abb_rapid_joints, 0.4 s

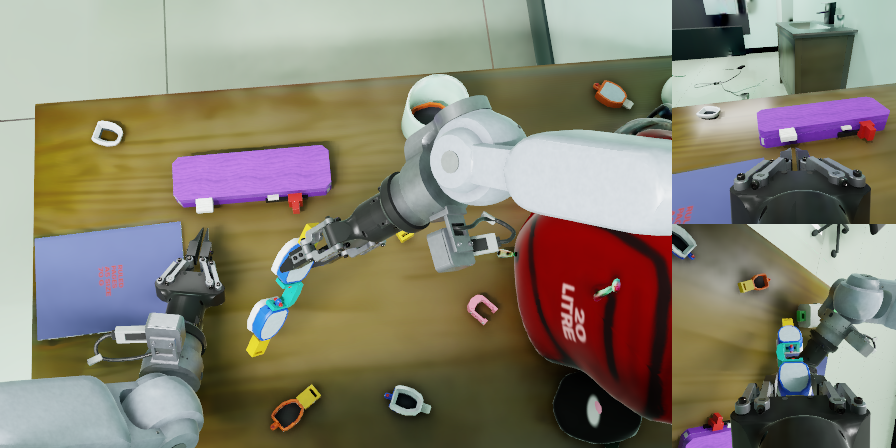R joints -117 -66 67 106 -11 33 4, 378 67 189, -15 68 -72, -21 68 70, 42. L joints -16 -32 107 -118 -75 -31 -56, 473 198 37, 88 -16 -44, -17 -98 1, 6. Camera 121 43 1229, 28 -2 -96, -9 -100 0
T_ROB_R: MoveAbsJ [-116.6,-66.0,66.8,105.5,-11.4,32.8,4.4], vmax, fine, tool0;
T_ROB_R: g_MoveTo 41.8;
T_ROB_L: MoveAbsJ [-15.6,-31.6,106.9,-118.2,-74.5,-31.0,-56.1], vmax, fine, tool0;
T_ROB_L: g_MoveTo 6.1;

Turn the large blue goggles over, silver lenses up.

T_ROB_R: MoveAbsJ [-125.1,-73.8,59.2,98.4,33.6,38.6,-10.5], vmax, fine, tool0;
T_ROB_R: g_MoveTo 0.0;
T_ROB_L: MoveAbsJ [-13.0,-30.4,103.6,-118.0,-73.9,-29.2,-55.7], vmax, fine, tool0;
T_ROB_L: g_MoveTo 5.8;
